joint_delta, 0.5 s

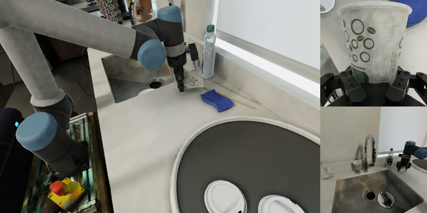R joints -190 -78 109 -126 -91 15, 555 34 205, 8 -4 -100, -41 -91 0, 62. Camera 302 -478 627, 19 70 -69, 91 -38 -14

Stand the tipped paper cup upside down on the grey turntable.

R450500362735446380499
